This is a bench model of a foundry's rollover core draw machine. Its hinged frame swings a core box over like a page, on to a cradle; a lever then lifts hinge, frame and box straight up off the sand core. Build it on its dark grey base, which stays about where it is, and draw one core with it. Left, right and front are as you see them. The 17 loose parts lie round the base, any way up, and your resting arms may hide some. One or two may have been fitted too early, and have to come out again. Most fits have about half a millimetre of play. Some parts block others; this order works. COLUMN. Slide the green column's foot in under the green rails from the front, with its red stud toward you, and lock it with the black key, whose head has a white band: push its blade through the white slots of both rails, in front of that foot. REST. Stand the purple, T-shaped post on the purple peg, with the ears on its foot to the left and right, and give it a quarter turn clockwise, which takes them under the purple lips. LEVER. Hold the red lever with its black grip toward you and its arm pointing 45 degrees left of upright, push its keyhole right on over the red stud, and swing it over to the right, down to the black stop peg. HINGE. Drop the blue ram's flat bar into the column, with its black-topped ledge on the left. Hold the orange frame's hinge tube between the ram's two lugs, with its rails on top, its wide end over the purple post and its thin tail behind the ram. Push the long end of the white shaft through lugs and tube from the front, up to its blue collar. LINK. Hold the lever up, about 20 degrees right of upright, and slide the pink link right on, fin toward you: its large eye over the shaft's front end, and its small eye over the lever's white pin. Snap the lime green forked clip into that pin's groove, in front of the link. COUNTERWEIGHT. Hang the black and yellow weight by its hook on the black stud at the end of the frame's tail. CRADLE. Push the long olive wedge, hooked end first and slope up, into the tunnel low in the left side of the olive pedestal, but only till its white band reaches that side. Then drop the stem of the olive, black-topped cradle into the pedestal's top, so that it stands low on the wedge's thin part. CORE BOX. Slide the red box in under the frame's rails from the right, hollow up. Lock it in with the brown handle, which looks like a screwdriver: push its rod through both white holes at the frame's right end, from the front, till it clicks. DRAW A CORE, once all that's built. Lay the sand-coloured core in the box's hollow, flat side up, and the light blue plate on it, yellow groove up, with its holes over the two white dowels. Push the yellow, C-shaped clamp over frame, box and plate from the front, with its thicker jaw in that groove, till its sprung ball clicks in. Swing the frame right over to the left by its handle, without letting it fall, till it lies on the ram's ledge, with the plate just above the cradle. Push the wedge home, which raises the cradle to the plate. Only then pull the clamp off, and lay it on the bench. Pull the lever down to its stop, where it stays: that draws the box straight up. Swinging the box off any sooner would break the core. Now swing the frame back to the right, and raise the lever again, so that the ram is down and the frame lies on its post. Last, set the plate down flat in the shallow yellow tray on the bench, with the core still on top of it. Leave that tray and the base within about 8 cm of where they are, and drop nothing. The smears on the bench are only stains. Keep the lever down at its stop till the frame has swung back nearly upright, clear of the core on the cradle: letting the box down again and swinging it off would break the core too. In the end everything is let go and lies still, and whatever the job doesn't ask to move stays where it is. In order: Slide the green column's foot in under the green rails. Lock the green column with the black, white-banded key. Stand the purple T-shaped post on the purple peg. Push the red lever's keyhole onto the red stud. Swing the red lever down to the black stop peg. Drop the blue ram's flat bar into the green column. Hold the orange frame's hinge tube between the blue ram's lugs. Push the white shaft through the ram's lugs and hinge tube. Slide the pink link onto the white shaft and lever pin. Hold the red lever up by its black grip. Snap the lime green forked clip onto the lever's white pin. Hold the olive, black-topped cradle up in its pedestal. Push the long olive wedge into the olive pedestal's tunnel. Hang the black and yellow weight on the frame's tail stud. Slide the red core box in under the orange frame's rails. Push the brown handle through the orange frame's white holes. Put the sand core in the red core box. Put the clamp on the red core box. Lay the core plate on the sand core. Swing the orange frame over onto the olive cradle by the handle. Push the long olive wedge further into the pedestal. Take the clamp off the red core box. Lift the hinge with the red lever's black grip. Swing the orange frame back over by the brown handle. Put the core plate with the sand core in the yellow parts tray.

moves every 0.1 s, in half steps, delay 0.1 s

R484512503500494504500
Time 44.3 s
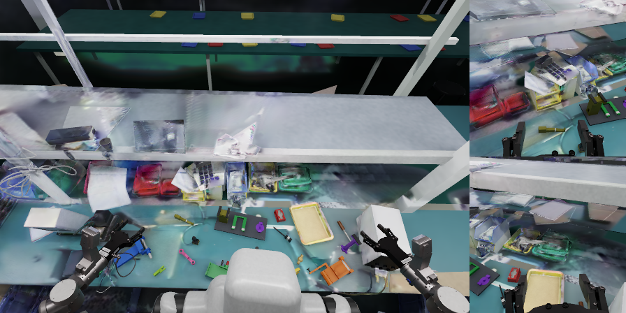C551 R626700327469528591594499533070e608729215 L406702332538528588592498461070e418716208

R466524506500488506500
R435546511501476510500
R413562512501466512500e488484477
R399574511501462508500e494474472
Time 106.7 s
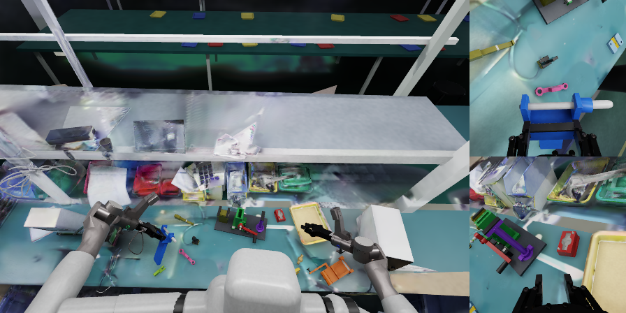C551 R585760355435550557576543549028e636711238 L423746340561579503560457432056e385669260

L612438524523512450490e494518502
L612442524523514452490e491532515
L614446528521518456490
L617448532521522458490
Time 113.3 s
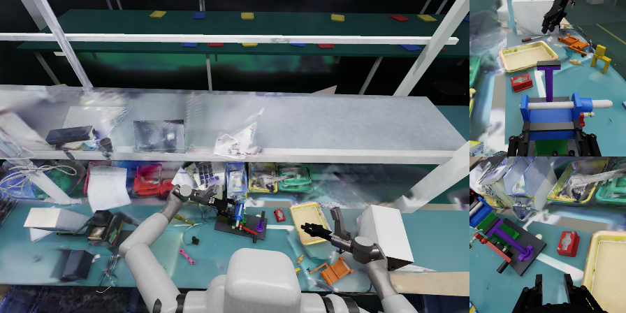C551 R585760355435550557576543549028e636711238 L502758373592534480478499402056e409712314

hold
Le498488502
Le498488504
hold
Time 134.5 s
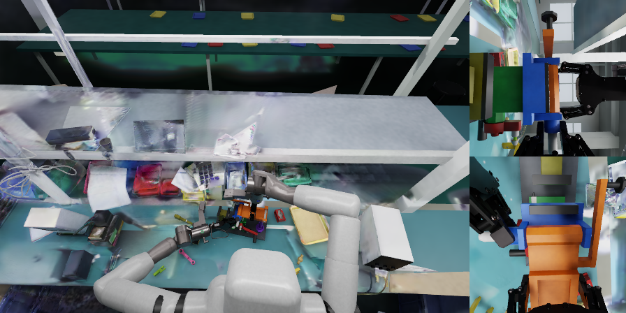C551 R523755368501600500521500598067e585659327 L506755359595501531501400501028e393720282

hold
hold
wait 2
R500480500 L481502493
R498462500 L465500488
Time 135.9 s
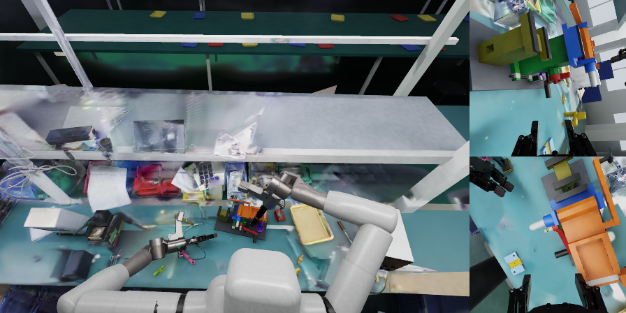C551 R523742349464593490557530577057e611658314 L473772342588534533544414473036e384694268

R529538456482546527489 L440546414527506548508
R525548458482546529492 L444540412529506548505
R523558462480546531489 L446534418529506546508
R522566466478546534492e582604436 L447528426529506544506
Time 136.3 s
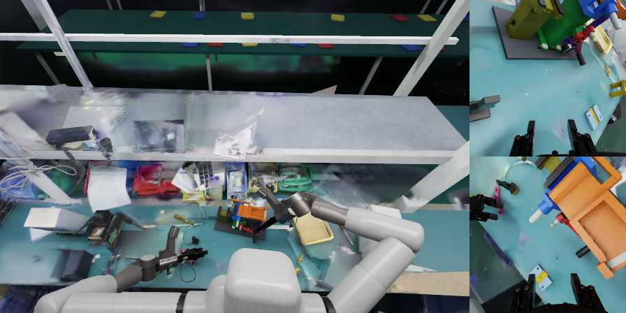C551 R528750342442581496569552551044e626666302 L461780326574554540568444452045e384677264

R522578474478546532489e572614435 L440524442531504544508e513444515
R519584481478548534492 L433522455533504542505e509460519
R517590489478548534492 L420522477531504540500
R520596495478546532500 L410522500531502536500
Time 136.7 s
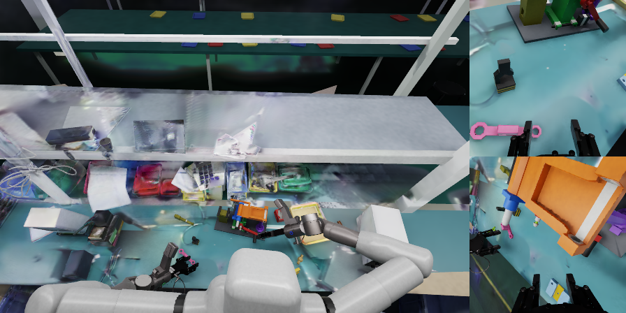C551 R530764340424564509565574520033e636683292 L448784319557562553577481439052e385668266

R521598507478544528500e509570479 L423516513524500526500
R521600513480540525500e499572492 L443514514513500517500
R515578513483532521500 L472506508507500508500
R510562505487520513500 L490502503
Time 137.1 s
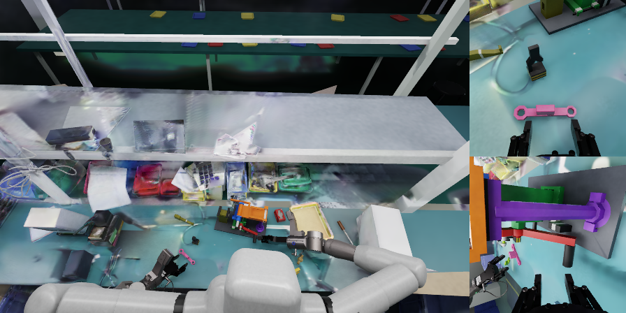C551 R533781343417551524551586493031e638694290 L436786322549562561578500438052e385668266

R504530504494508504500
R504514500
hold
hold
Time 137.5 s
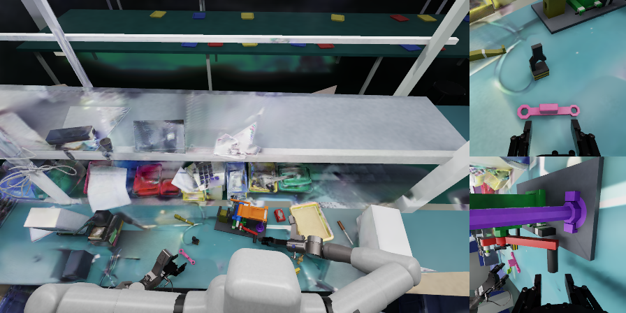C551 R534784343417549526549587490031e637697291 L436786322549562561578500438052e385670266

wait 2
L505508512498500502500
L510518521496500502500
L518522529
L518526533498500502500
L518524529
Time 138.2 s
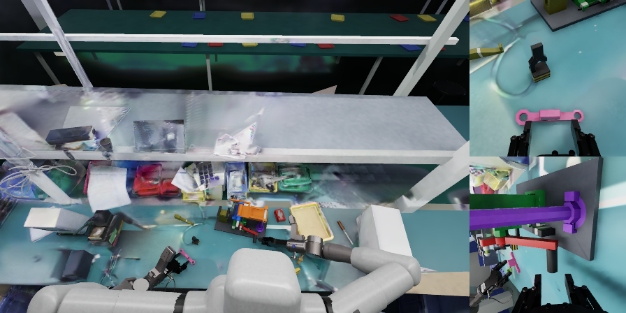C551 R534784343417550526549587490031e637697291 L439791326547565559579500438052e384674265

L518518527
L509510515502500500460
L503502508502500500460
L498500502500500500460
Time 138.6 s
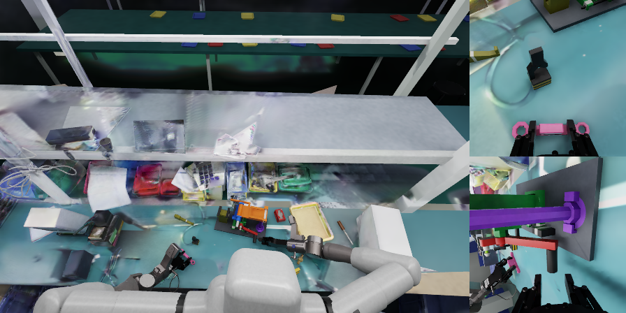C551 R534784343417550526549587490031e637697291 L441794329547565560579500438029e383679265

L498500502500500500471
L498500502500500500471
L498500502500500500471
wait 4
R488508507
R479514512
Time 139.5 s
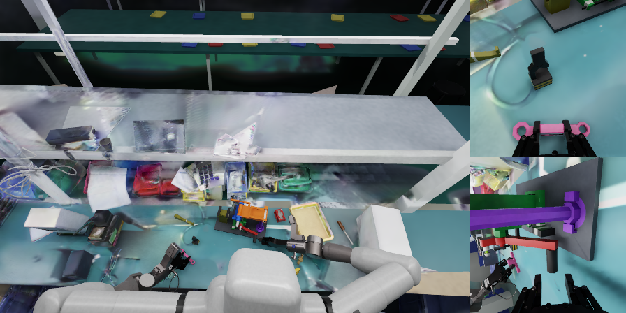C551 R533785344417550526549587490031e636698292 L441794329547565560579500438029e383679265

R469520512
R465524510500502500500e481534521
R466522508e485536513
R470520504
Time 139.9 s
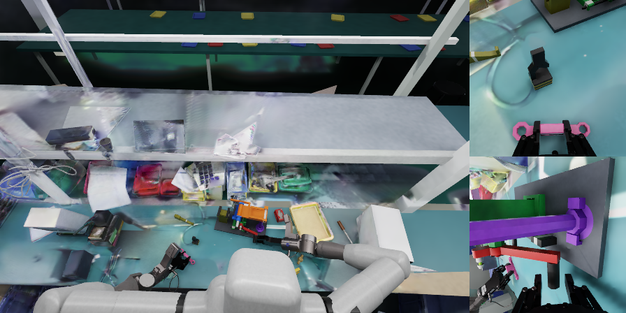C551 R527789347417549527548587489031e633701297 L441794329547565560579500438029e383679265

R484512501500498500470
R494504498500498500470
R500500500500500500481
R500500500500500500484
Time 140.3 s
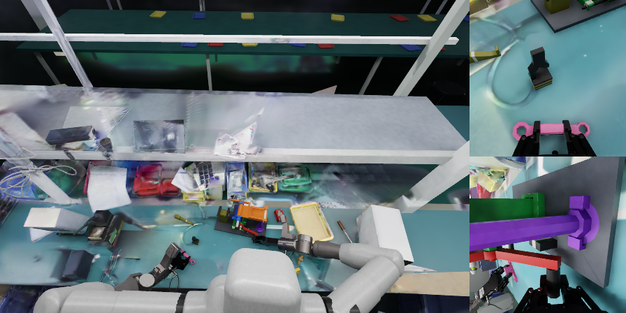C551 R525790347417550526549587489017e631704298 L441794329547565560579500438029e383678265

R500500500500500500484
R500500500500500500484
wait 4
R508482495 L500480500
R516466493 L500460500
R522440494502500504490 L514444503511514507490
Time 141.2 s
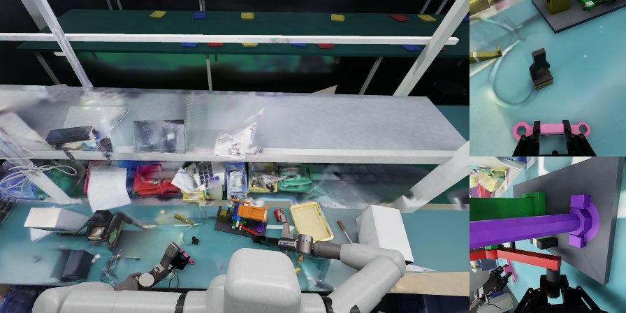C551 R526787347417550526549587489017e633702295 L440790329547565560579500438029e384675265

R520424495e532478444 L526438506521528513490
R508416497505500514490e528488444 L535448510529536516490
R496412500506500526490 L539460511535540520490
R484418501506500532490 L543468511538540521490
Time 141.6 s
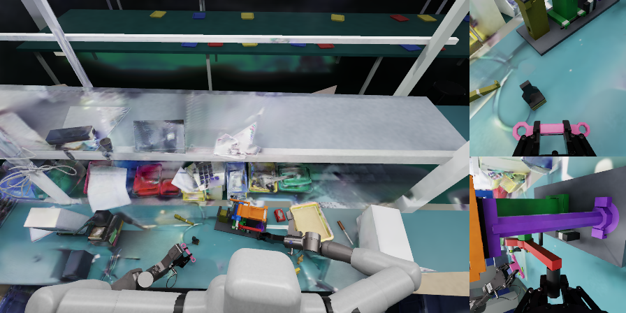C551 R528772346413541528540591492017e638699288 L447780331555559559559523423029e385670265

R472422504506500534490 L545470513540538521490
R460432505506500530490 L549468515541536519490
R450438507506500526490 L551468514543534517490
R450452507503500516490e491526513 L555470516545532517490
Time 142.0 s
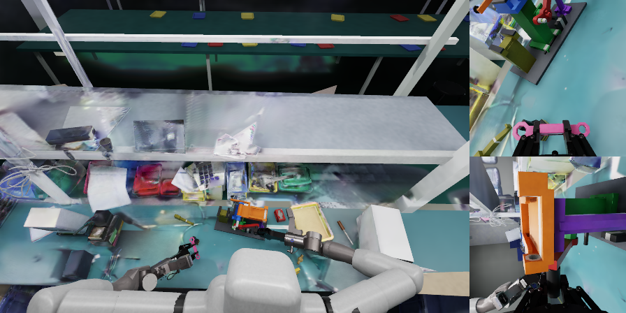C551 R521757348406520529520598496017e638700287 L457774333563550560531554422029e384673265

R456466507501500508490e491526509 L557472516547532517490
R468480504 L561472518547532515490
R476488502 L562474520549532513490
R488494499 L566474521551530510490
